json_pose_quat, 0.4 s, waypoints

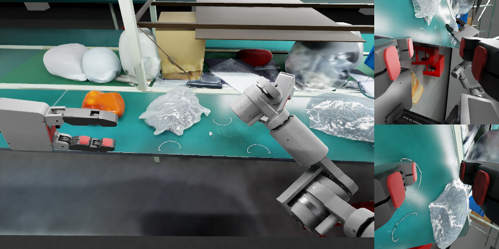R 758 -426 60, 57 -52 -64, 52 -38 77, 106. L 537 261 139, 18 -93 -32, 0 -32 95, 106. Base. Head 0 46. Camera 137 1 601, 69 0 -72, 1 -100 0
{"right": {"position": [0.758, -0.426, 0.060], "rotation": [0.394, 0.815, 0.395, 0.157], "gripper": 0.106}, "left": {"position": [0.537, 0.261, 0.139], "rotation": [0.579, 0.810, 0.051, 0.075], "gripper": 0.106}, "base": [0.000, 0.000, 0.000], "head": [0.000, 0.799]}

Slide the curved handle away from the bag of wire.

{"right": {"position": [0.761, -0.418, 0.060], "rotation": [0.396, 0.817, 0.390, 0.153]}}
